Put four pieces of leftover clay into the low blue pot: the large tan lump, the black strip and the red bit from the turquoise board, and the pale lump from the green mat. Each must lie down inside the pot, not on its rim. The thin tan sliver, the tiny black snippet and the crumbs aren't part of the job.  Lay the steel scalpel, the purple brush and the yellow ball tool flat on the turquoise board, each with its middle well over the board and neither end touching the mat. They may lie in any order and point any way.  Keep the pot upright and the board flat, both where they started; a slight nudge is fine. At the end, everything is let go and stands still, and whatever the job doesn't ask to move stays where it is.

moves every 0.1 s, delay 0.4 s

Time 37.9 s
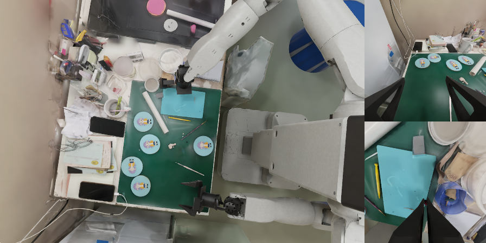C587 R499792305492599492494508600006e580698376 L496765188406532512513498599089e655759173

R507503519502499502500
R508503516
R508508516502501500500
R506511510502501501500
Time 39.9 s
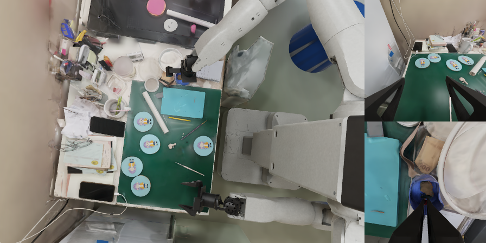C587 R504799321487599498495501600006e590698380 L496765188406532512513498599089e655759173

R500500500500500500509
R500500500500500500507
hold
hold
hold
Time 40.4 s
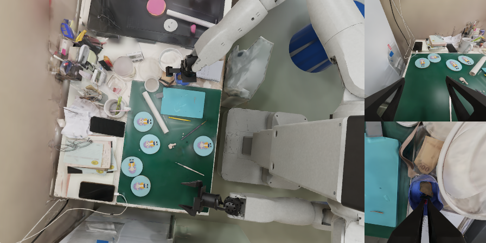C587 R504799321486599499495501600010e590698380 L496765188406532512513498599089e655759173

R500490500
R500479500
R498473492500497500500
R494471484500495500500
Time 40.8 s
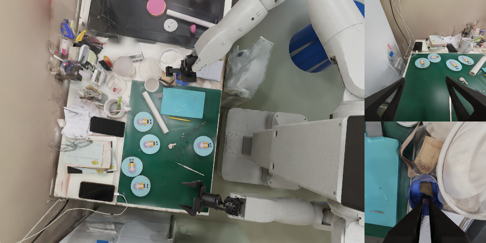C587 R504799321486599499495501600014e590698380 L496765188406532512513498599089e655759173

R492481472500494500531
R492491461499494500531
R492496456498493499519
R494497455498493499500
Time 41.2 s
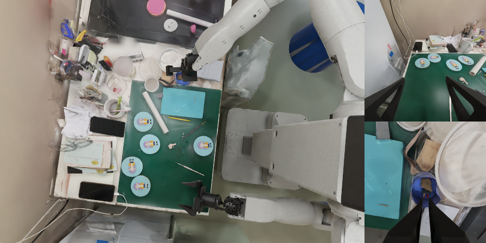C587 R504793321488599499493500600014e590696380 L496765188406532512513498599089e655759173

R493498458499494499500
R492498458499494500500
R494499471499496500500e478498489
R495500472500496499500e477497488
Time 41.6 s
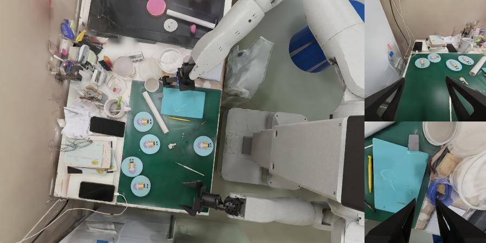C587 R501789308488599498486501599043e583697377 L496765188406532512513498599089e655759173

R491497471500496500500
R486494462500494501500
R493497470499495500500
R495499470499496499500
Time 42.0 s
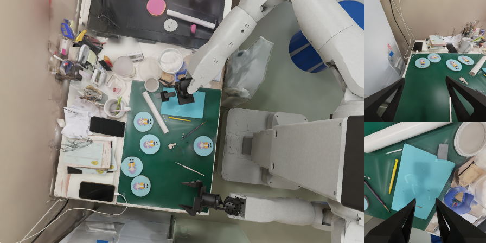C587 R500789295490599496478502598043e574700371 L496765188406532512513498599089e655759173

R494500470500496499500
R492499463500495500500e473500478
R496498470499495500500e479496484
R494497471499495500500
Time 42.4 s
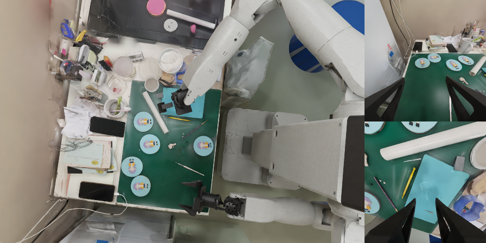C587 R496789283490599495473502596043e565701365 L496765188406532512513498599089e655759173

R491497470500496500500
R491499463500495499500
R497498469499495499500
R496498470499496499500
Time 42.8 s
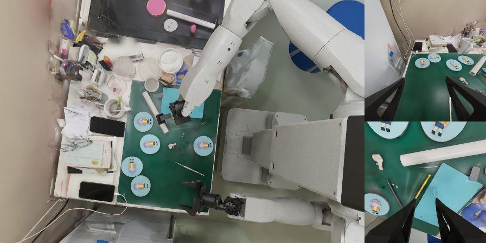C587 R494789272491600495467502594043e558702359 L496765188406532512513498599089e655759173

R494499470499496499500e480497478
R491500463500494500500e476496472
R494496471499495500500
R496498471499496500500
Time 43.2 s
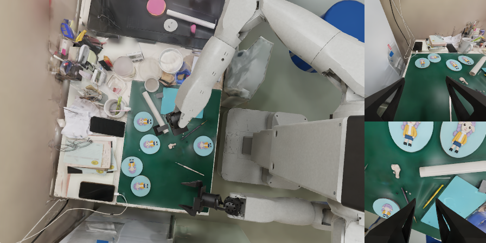C587 R492788261492600494462502592043e551703351 L496765188406532512513498599089e655759173

R496502475500496499500
R494503474500495500500
R498500477500496500500
R499503483500497499500e490497485
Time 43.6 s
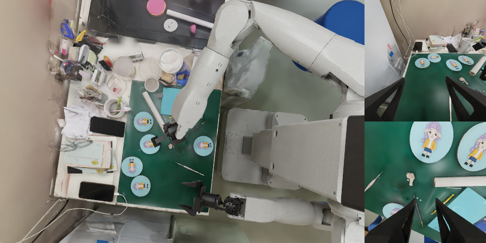C587 R489789250493600493456503590043e544703343 L496765188406532512513498599089e655759173

R498506486499497499500e491497487
R496506490500497500500
R497504491
R499503491500498499500
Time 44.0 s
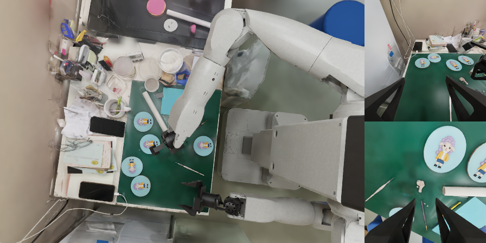C587 R487789242494600493452503588043e540703336 L496765188406532512513498599089e655759173

R500503493
R500504497
R501507498
R501509499
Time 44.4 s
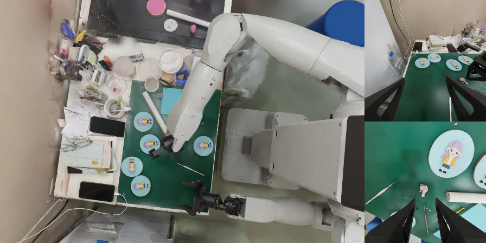C587 R486791238494600493450503586043e538703333 L496765188406532512513498599089e655759173

R502507499
R502504499
R501501498
hold
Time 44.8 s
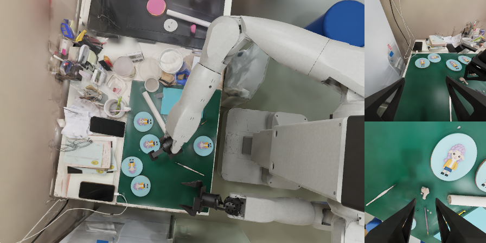C587 R485792237495600493449503586043e537704331 L496765188406532512513498599089e655759173

hold
R502501499
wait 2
R500507499500502500492
R498514498500504500492
R499517497500505500494
R500515497500504500500
R500511498
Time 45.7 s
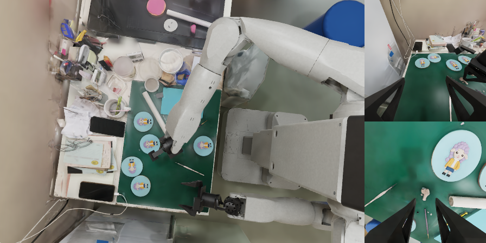C587 R486794237495600493449504586042e538705330 L496765188406532512513498599089e655759173

R499508500e505511498
R499505501e505510499
R501506500
R500504501
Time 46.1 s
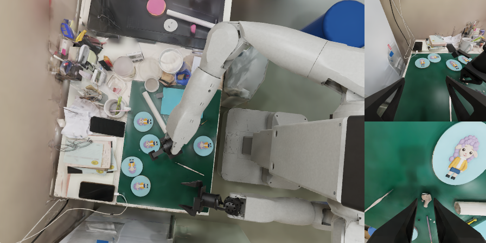C587 R485800236495600493453504588035e538708328 L496765188406532512513498599089e655759173

R498501502
R497501503
R498501503
R498501503501501500479
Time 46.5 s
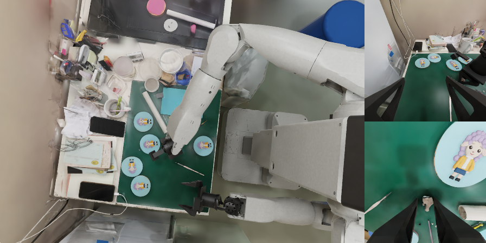C587 R486802235495600492454504589035e539711328 L496765188406532512513498599089e655759173

R498501502500501500479
R499500501500500500489
R499500501500500500494
R500500500500500500494
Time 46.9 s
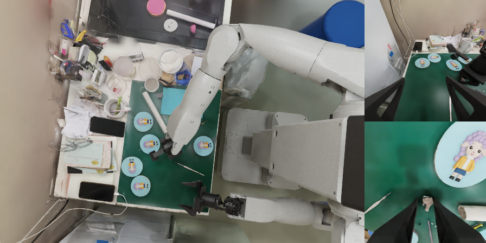C587 R485802236495600493454504588030e539711328 L496765188406532512513498599089e655759173

R500500500500500500494
R500494500500500500504
R500488500
R501479506
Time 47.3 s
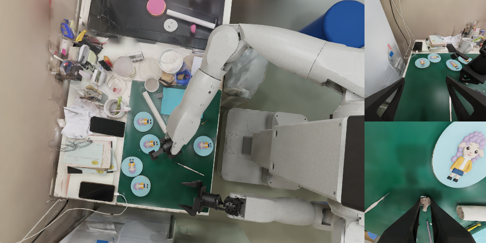C587 R485802236495600493454504589021e539711328 L496765188406532512513498599089e655759173

R502471513
R499478511
R497488506
R499497500
R501499498
R501499498
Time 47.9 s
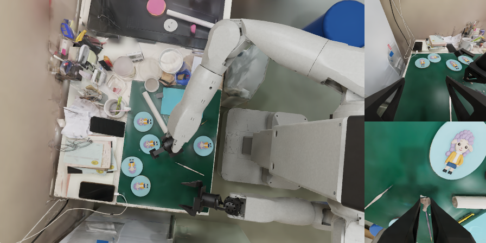C587 R486796239495600493454504589021e540708331 L496765188406532512513498599089e655759173

R502499498
R501499498
hold
R502495507
R503491516501499502500
R505492530501499503500
R502494541501499503500
R503498538
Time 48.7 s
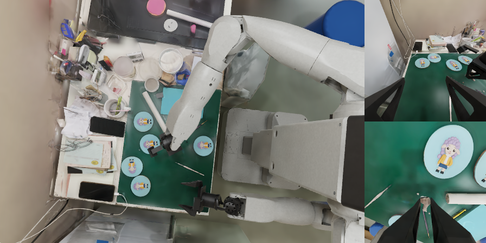C587 R485794240494600493454504589021e540706334 L496765188406532512513498599089e655759173

R505500537501500502500
R506500536
R508499538501499502500
R504501532
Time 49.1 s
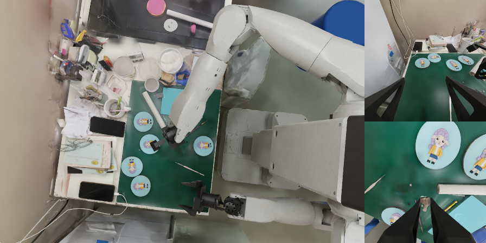C587 R487791250492599493452502588021e544704342 L496765188406532512513498599089e655759173

R503500531
R505498531500499501500
R507498538501499502500
R504500534e522500520
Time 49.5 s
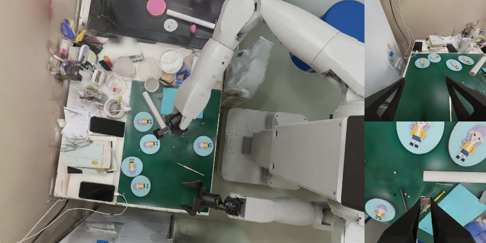C587 R490791263489599494451500587021e551702352 L496765188406532512513498599089e655759173

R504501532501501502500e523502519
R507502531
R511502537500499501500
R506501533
